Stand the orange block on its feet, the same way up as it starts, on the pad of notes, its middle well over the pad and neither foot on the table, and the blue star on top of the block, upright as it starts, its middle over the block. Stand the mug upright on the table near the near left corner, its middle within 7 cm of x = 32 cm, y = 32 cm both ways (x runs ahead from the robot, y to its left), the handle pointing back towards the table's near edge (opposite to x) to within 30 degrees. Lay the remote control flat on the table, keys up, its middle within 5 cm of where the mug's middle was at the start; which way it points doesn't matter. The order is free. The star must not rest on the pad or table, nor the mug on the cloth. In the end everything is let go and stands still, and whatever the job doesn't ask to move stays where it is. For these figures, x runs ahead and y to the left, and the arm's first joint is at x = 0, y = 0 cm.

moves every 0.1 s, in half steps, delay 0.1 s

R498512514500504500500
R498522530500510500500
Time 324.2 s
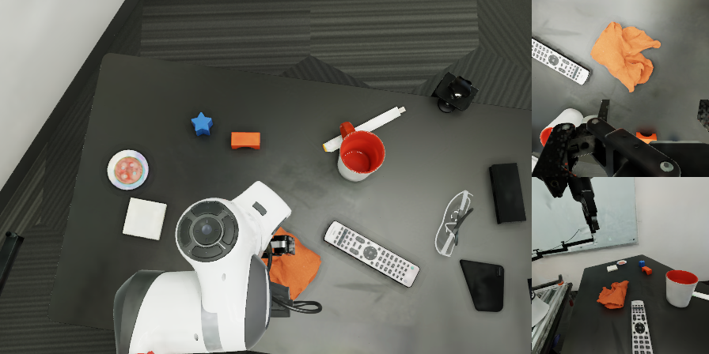C578 R496757276512599503401512500088e487665158

R495550565499528502500
R493572595498544504500
R492586618498562506500
R490594632497572507500
R489596636496580509500
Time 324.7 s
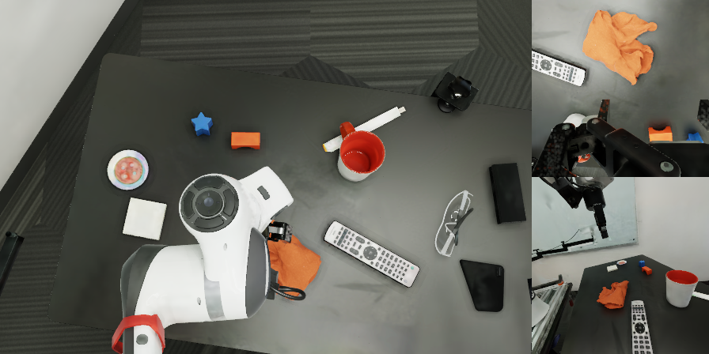C578 R496768289511599502404510527088e488662175

R487594635496584509500
R486590633498588510500
R487586631501588509500
R487586629501588507484
R488584627501588507484
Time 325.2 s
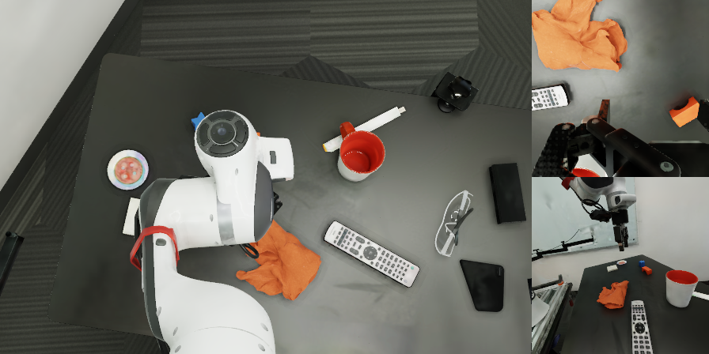C578 R494785310505600498432505573086e491663206

R490588628502588505486
R492592629505586504500
R493598627503580503500
R493604625504574502500
R494596608503558499500
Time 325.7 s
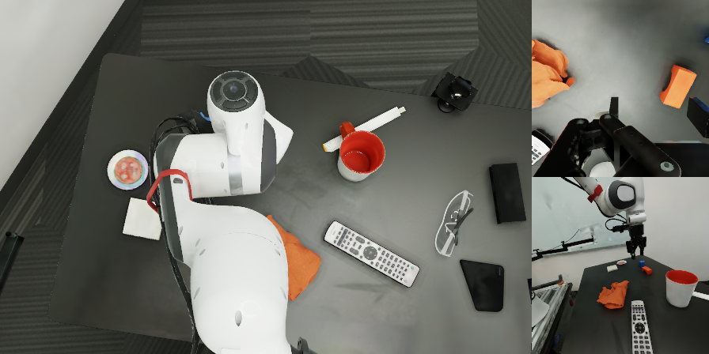C578 R492802331500600498479501598072e495673229

R495584591503544499500
R499564565501528498500
R500548546501518498500
R503526529502512496500
R502510520502508496500
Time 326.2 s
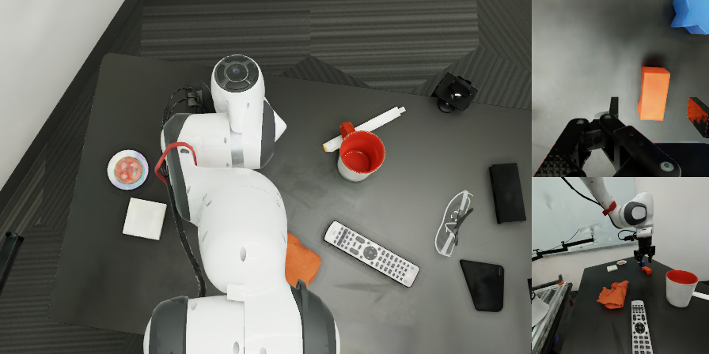C578 R491815341499600499498501600072e495682242

R503500514
R502496510
R503498508
R504498506
R502500505
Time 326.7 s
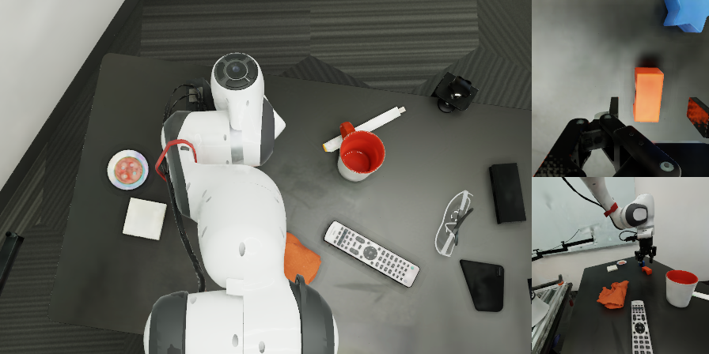C578 R491815343500600499500501600072e495684244

hold
hold
hold
hold
hold
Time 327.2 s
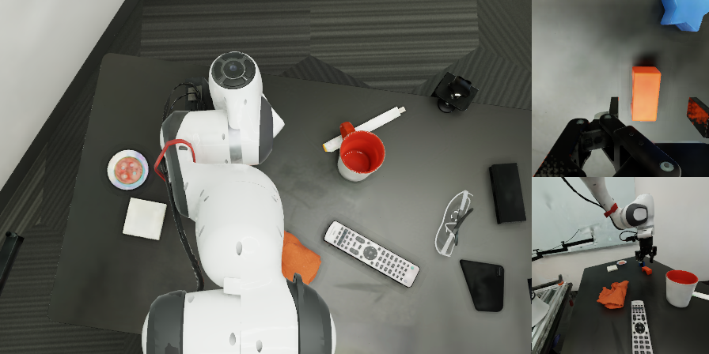C578 R491815343501600500500500600072e494684244

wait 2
R501516498
R502528496
R503538497500502500500
R502540501
R502534505
R500528506
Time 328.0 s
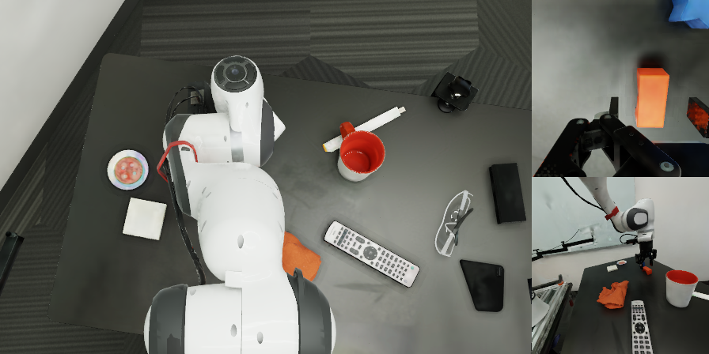C578 R492821342501600498501502600072e495686246

R500522506504502502500
R500520506
R500518504
R500514504
R500510506
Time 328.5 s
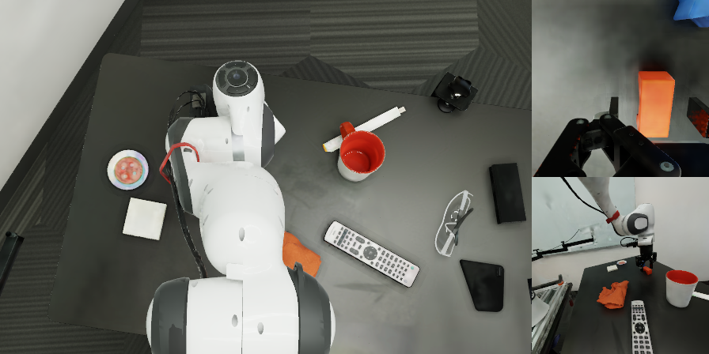C578 R492825342500600498501502600072e495688248

R500504506
R500502506502502501460
R498502506502502501460
R498502504502502501460
R498504504502502501460
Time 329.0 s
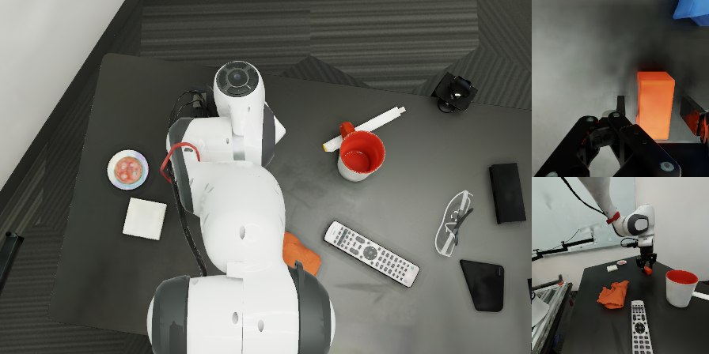C578 R492825343500600499502501600050e495689248

R499502502502500501460
R497502501502500501460
R498500499500500500468
R499500497500500500469
R499500497500500500470
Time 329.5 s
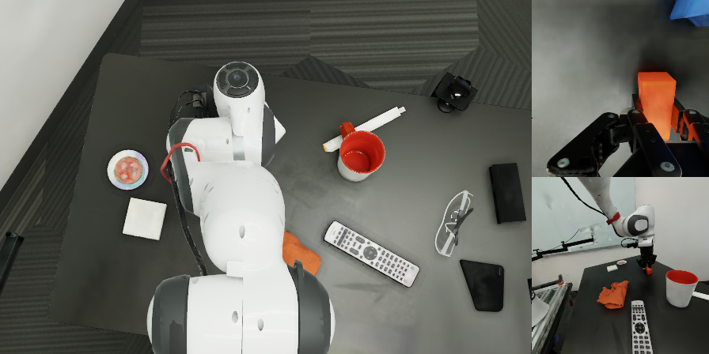C578 R492825343501600500502500600030e494688248

R499500497500500500470
hold
R496482494
R492464492500498500490
R470436474500482500490
R448408454499464502490
R422406427497444501490
R411414407496432500490
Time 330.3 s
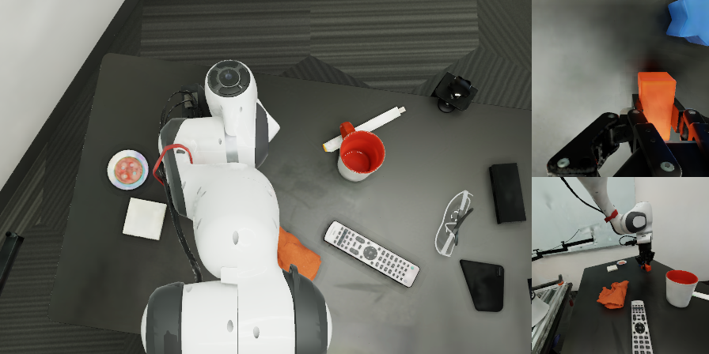C578 R485818342500600501490499599030e493685244

R409434395496424498490
R415452393497420497490
R422466396497418497490
R425474404500418496490
R427478409502418496490
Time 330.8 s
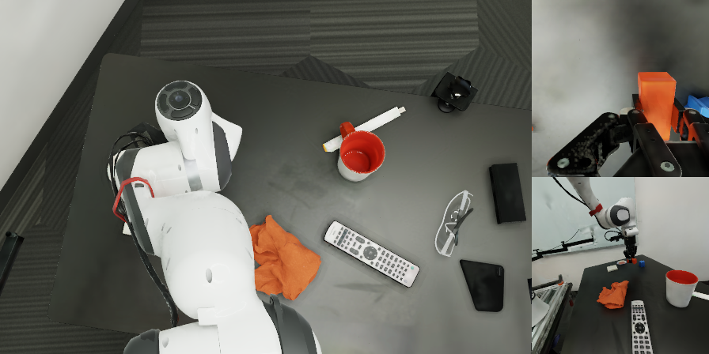C578 R466811326499600499445500584030e489676234

R428480414502418496490
R423484414503418499490
R421486415503418499490
R421494415503422497490
R421502415503426497490
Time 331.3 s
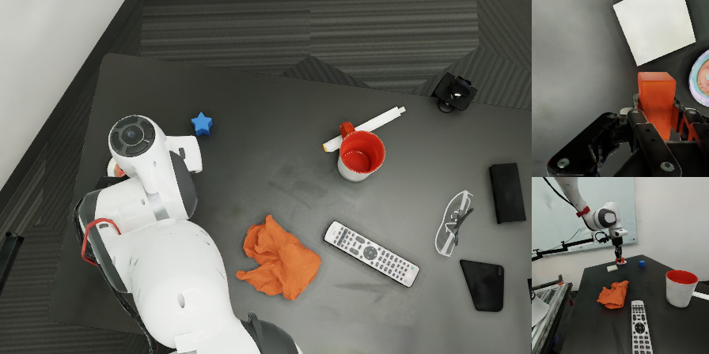C578 R448811312499600498412500548030e486672229

R437514428503438497490
R452522443503452497490
R478524465503466497490
R492526482503478499490
R500518494503486499490
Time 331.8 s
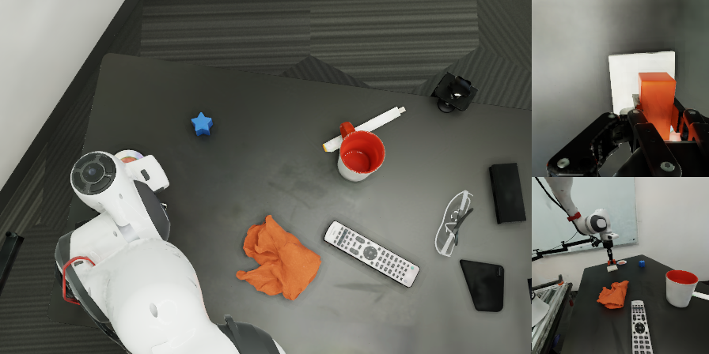C578 R437816301500600499403500523030e483671228

R504510500503490499490
R505502504503492499490
R507498505503492499490
R507496505503492499490
R507496505503492499490
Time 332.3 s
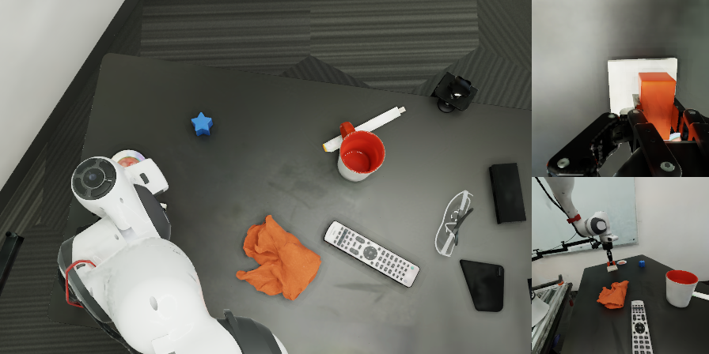C578 R437818301500600499402500521030e482672229

R506496502503494499490
R506496502
R504496500
R504496500
R503496499
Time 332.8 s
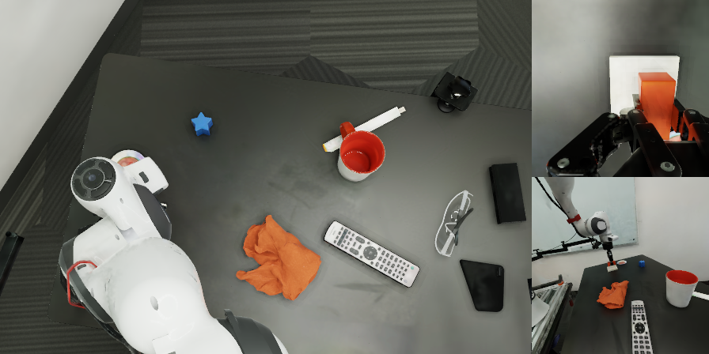C578 R437818301500600500402500519030e483672229

R503496497
R502496496
R502496496
R499496497
hold
hold
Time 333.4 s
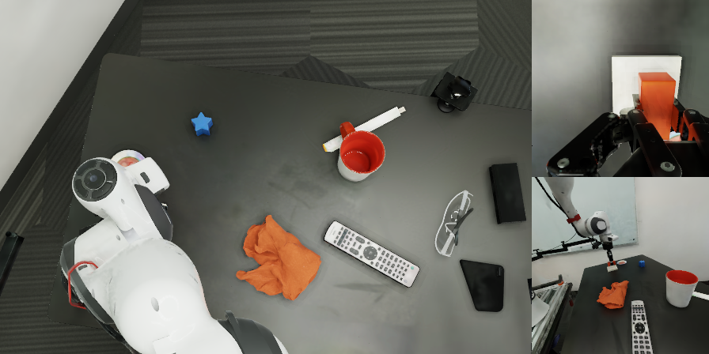C578 R438817301500600500402500519030e483672228

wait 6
R502510501
R502518501
R501524503
R500528504
R500532506
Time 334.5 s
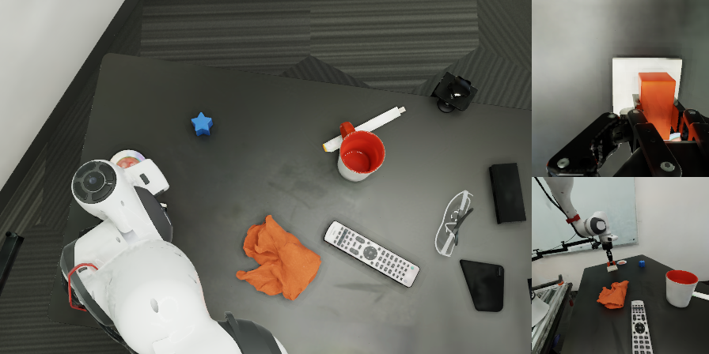C578 R438818300500600501402500518030e483672229

R499534508
R499532508
R497526507
R496520509
R496516509500504500538
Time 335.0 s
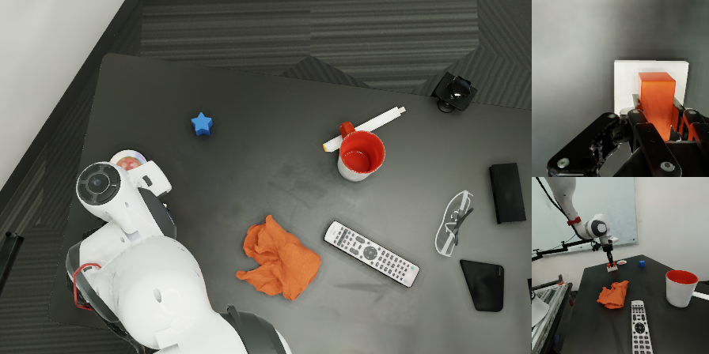C578 R438821300500600500402500518030e483673230

R496514509500504500538
R496514509500504500538
R496514509500502500530
R494514508500502500521
R494510508498502499512
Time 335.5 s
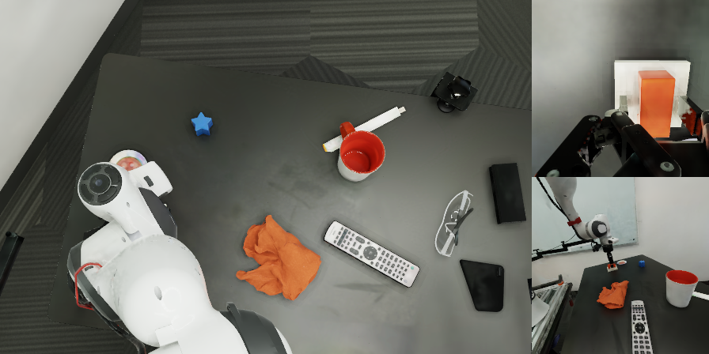C578 R439822301500600500402500519064e483674231

R495506507
R497502503
hold
R503498499
R503496497
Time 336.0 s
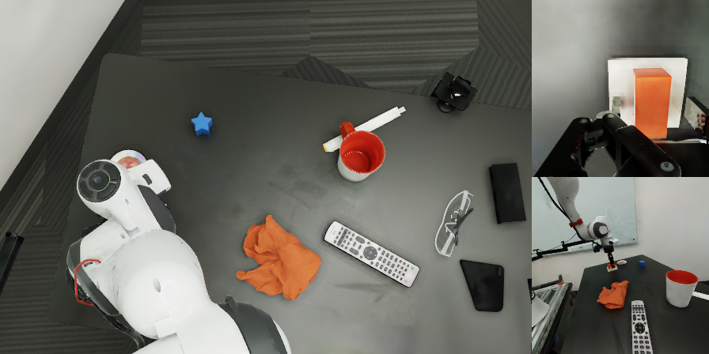C578 R437823302500600500402500519068e482675233

R503496497
R504498495
R503496497
R503496497
R501496498
hold
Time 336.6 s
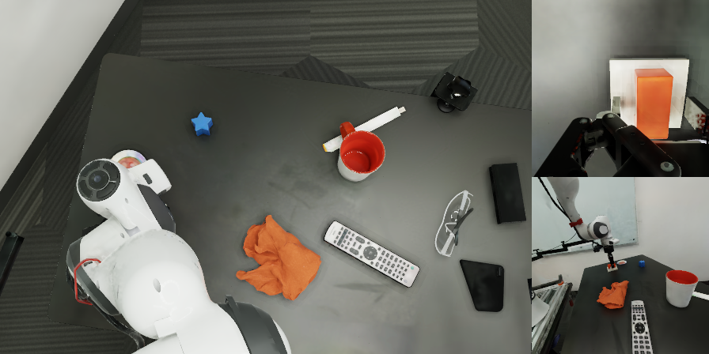C578 R438824301500600499402500519068e482674232

R504480491
R507462483
R513420495
R516384502
R541382547
R563394589502500501500
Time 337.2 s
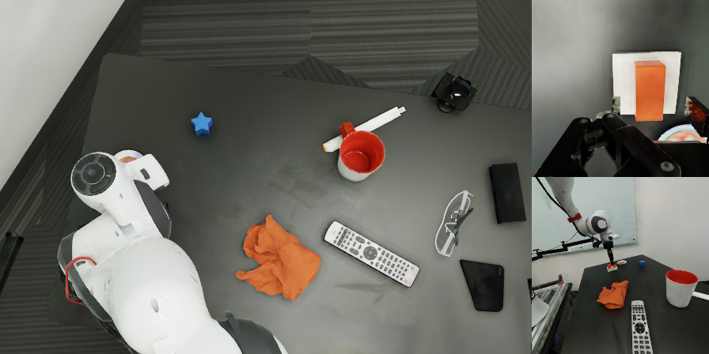C578 R440811304501600500402502521068e483672228

R580436624501502503500
R585476644498504504500
R586512653495504507515
R579538659495502507515
R570554655495502507513
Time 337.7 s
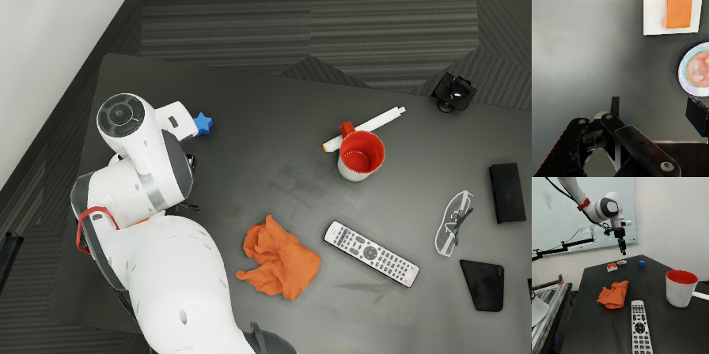C578 R457800328503600502403502525079e488673230

R565560651496500505500
R551562623
R537560600
R522554568
R511548546
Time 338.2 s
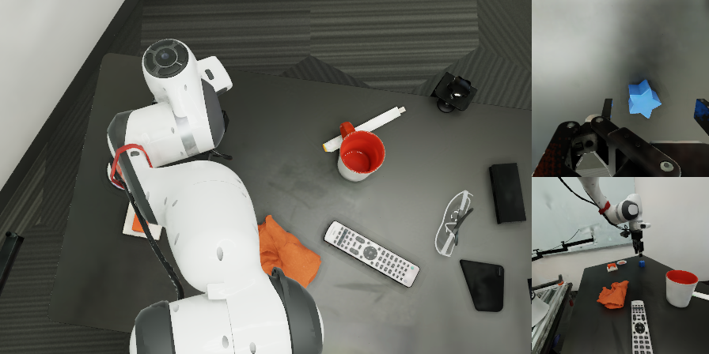C578 R467808348502600500404501527083e491684245

R506536528
R503524519
R504516512
R503512508
R504512506
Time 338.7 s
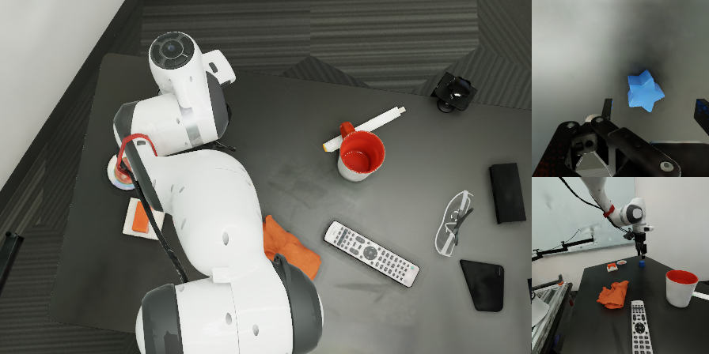C578 R468811351501600500404501527083e492689248

R504512506
R502512505
R503510503
R503506503
R504502502
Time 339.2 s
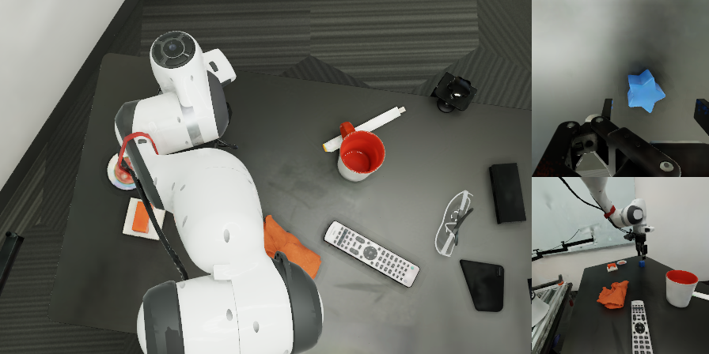C578 R468813351501600499403501525083e492689249

hold
hold
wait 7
R498516499
R498530499
R498542499502502501500
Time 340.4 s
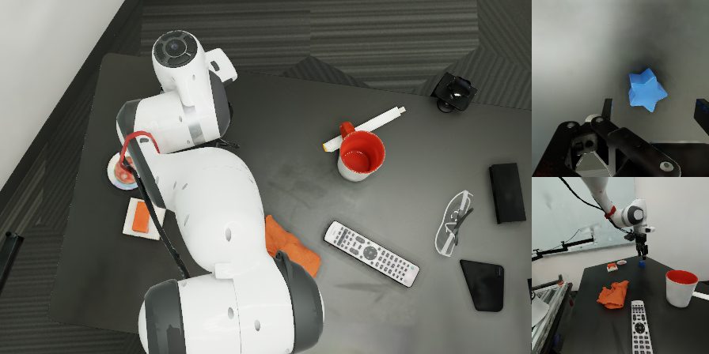C578 R468814351501600499403501525083e492690250

R499546502
R501544503
R503538503
R505532504
R505528504
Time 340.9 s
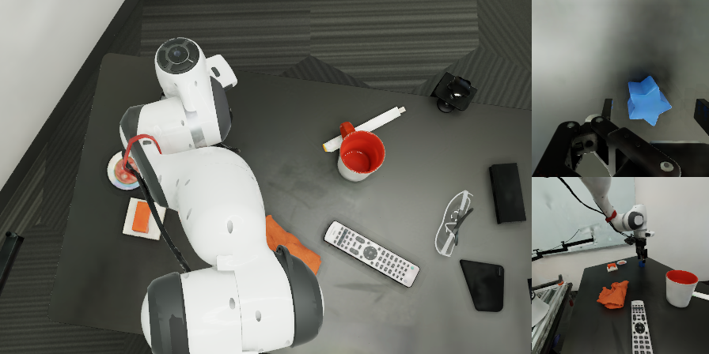C578 R467820351500600499403500524083e492693252

R504526506
R504524506
R504518506
R504514506
R504512506501504498460
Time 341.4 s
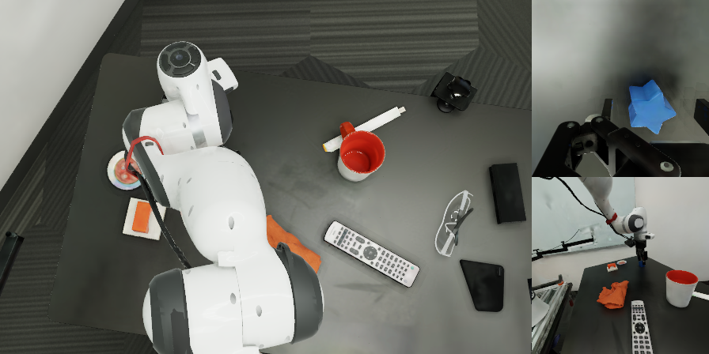C578 R467823351499600499403500524083e492694253

R504510506503504499460
R503510508503504499460
R501510507503504499460
R500508504501502498460
R498504504501502498460
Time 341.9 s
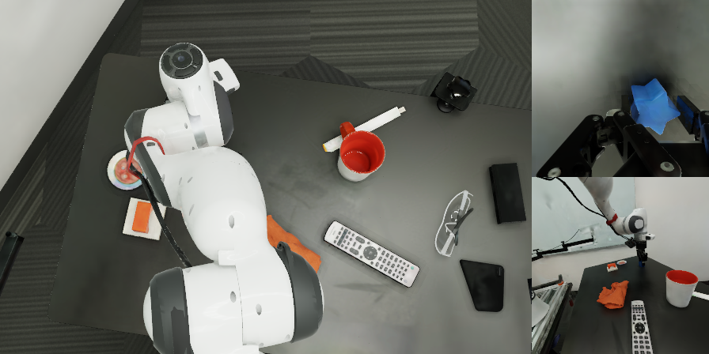C578 R468824351500600500403500526043e492695253

R498500504501502498460
R499500502501500498460
R500500500500500500460
hold
hold
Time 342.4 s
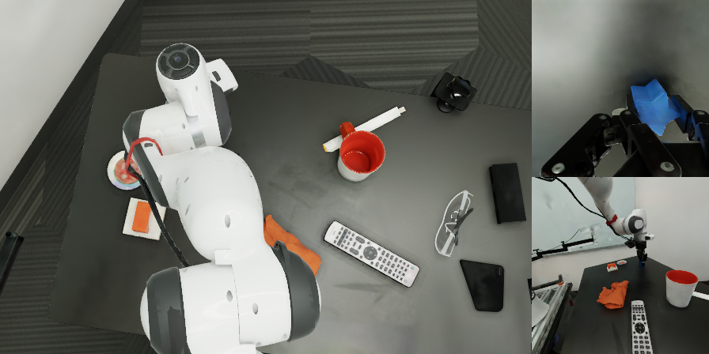C578 R468824351500600500403500526042e491694252

hold
R500482496
R495464491
R475432455
R454404418
R429394369
R415396330
R411410303
